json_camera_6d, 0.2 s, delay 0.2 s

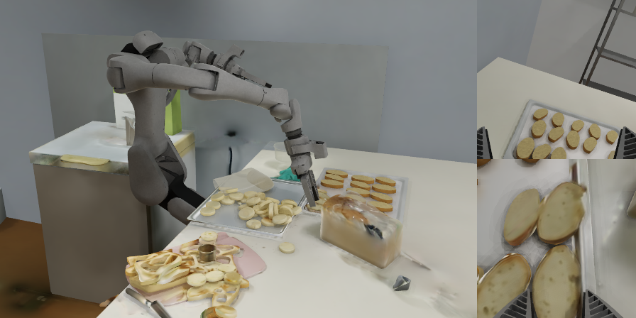R 268 145 1819, 30 93 21, -36 31 -88, 46. L 115 -306 2102, 88 44 -19, -23 4 -97, 119. Camera 803, 0 -94 -34
{"right": {"position": [0.268, 0.145, 1.819], "rotation": [0.882, -0.190, -0.431, -0.363, 0.311, -0.878], "gripper": 0.046}, "left": {"position": [0.115, -0.306, 2.102], "rotation": [0.417, -0.899, -0.134, -0.231, 0.038, -0.972], "gripper": 0.119}}

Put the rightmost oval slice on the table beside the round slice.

{"right": {"position": [0.270, 0.150, 1.821], "rotation": [0.884, -0.190, -0.428, -0.358, 0.314, -0.879], "gripper": 0.047}, "left": {"position": [0.115, -0.306, 2.102], "rotation": [0.417, -0.899, -0.134, -0.231, 0.038, -0.972], "gripper": 0.119}}
